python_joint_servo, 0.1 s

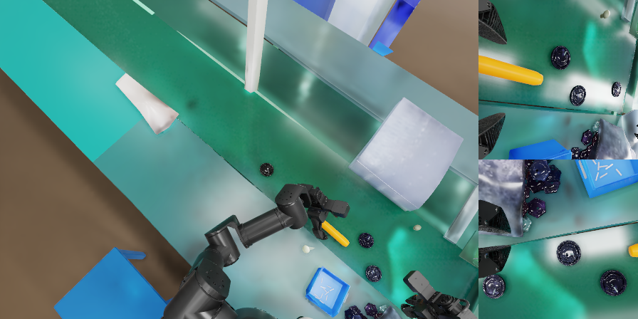R joints -46 -56 56 -116 28 61 93, 420 -301 135, 0 0 -100, 98 -17 0, 16. L joints -24 13 -23 -90 -28 38 -79, 478 24 68, 7 -68 -73, -98 -19 8, 92. Camera 131 210 1206, 26 23 -94, 67 -74 0
right.servo_j([-0.811, -0.983, 0.983, -2.016, 0.489, 1.060, 1.628])
right.gripper.move(0.016)
left.servo_j([-0.422, 0.223, -0.398, -1.572, -0.486, 0.666, -1.378])
left.gripper.move(0.092)

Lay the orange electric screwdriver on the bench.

left.servo_j([-0.544, 0.227, -0.570, -1.458, -0.556, 0.646, -1.395])
